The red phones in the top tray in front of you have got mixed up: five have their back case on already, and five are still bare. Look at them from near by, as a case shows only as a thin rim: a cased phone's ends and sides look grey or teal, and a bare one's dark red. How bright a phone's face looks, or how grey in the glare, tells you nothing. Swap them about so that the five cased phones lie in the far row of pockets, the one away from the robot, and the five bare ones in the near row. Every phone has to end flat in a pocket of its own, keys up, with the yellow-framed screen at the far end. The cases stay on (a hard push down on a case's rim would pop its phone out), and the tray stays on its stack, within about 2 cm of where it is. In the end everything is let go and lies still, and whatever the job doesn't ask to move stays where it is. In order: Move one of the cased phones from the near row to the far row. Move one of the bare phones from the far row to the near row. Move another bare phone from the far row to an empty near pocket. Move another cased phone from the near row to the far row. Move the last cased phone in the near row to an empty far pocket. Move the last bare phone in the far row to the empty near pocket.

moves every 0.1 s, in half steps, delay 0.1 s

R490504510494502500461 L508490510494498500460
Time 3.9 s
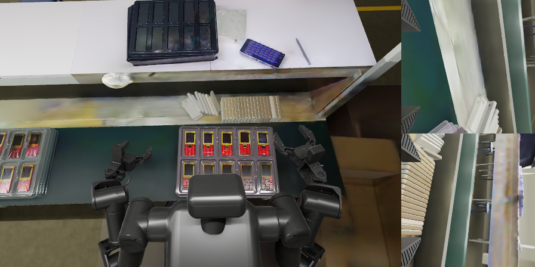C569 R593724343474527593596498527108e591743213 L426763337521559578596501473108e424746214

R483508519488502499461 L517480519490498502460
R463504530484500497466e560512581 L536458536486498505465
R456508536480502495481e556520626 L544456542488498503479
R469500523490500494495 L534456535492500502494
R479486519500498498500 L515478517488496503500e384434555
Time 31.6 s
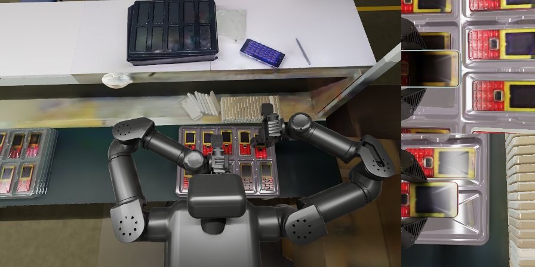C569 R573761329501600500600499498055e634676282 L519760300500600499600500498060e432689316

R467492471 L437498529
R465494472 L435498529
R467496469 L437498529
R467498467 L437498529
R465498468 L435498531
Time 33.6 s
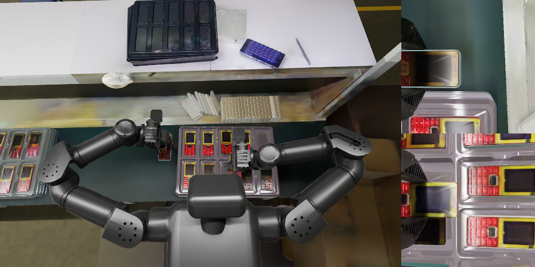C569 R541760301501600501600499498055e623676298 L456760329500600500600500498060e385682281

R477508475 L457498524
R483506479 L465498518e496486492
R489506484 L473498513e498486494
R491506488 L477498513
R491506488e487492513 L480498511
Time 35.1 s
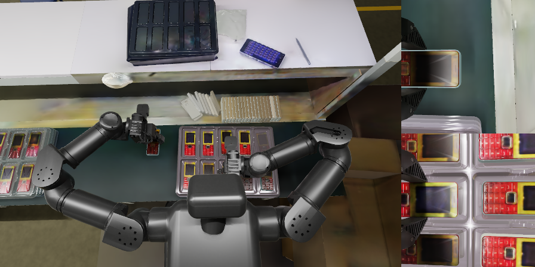C569 R534764295501600501600499498055e613678306 L442761335500600500600500499060e384679277

hold
hold
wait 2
R498508500
R496516500
R498526500
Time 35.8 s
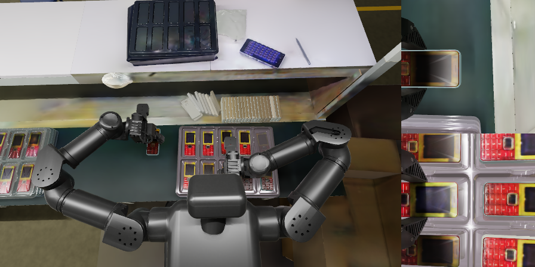C569 R533765294501600501600499499055e613679307 L442760336500600500600500499060e384678277

R500530502
R502526502
R502520502
R502512502500500500514
R502506502500500500514
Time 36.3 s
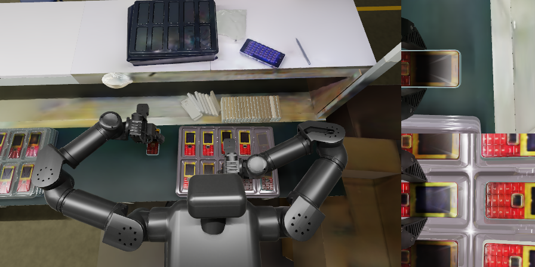C569 R533770294501600501600499499056e611680308 L442760336500600500600500499060e384678277

R502502502500500500512
R502500504500502500505
R502476504e504478498
R500454502e508470496
R512452505
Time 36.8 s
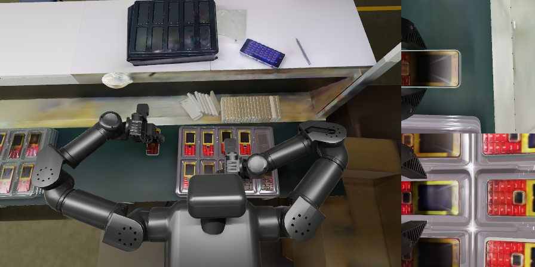C569 R534767294501600499600499498067e613679306 L442760336500600500600500499060e384678277

R528466505
R552476502
R566476501
R552484500
R550492502
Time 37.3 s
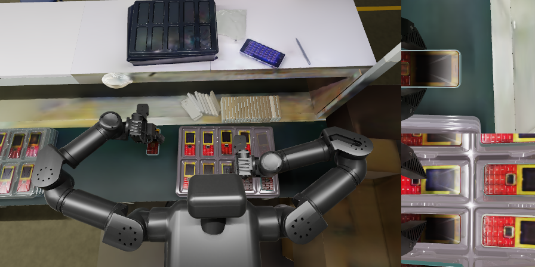C569 R545760294501600500600499498067e626676292 L442760336500600500600500499060e384678277

R564498499
R568498499
R568498499
R572500503
R568500503
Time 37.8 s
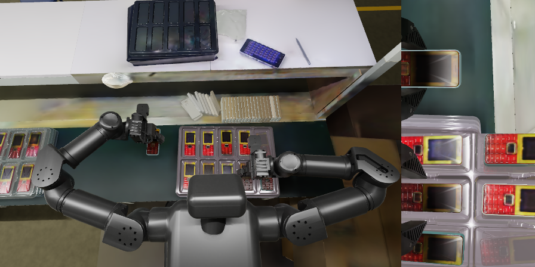C569 R561759294501600500600499500067e638679272 L442760336500600500600500499060e384678277

R564504503
R556510503
R550510502
R540508500
R526506501
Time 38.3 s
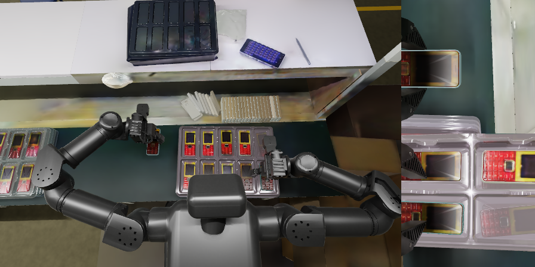C569 R573761294501600500600499499067e643684254 L442760336500600500600500499060e384678277

R520506503
R520508501
R518508501
R514508501e502490490
R514508501e502488492
